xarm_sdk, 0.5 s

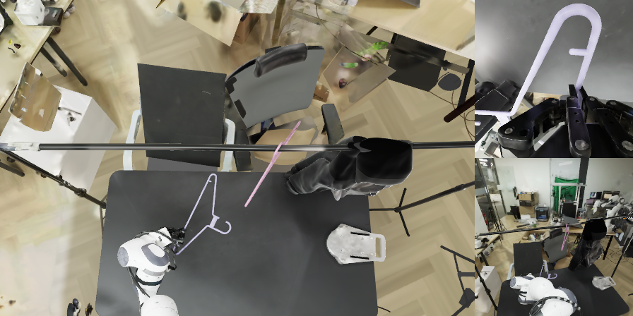R 631 118 226, 37 -49 -79, 36 86 -36, 7. Camera 464 -125 1926, 29 1 -96, 5 -100 0
arm.set_servo_cartesian([630.8, 117.7, 225.8, -155.4, 29.5, 169.8])
arm.set_gripper_position(67)

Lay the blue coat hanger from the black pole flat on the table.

arm.set_servo_cartesian([637.4, 126.7, 150.4, -167.8, 28.9, 160.2])
arm.set_gripper_position(4)
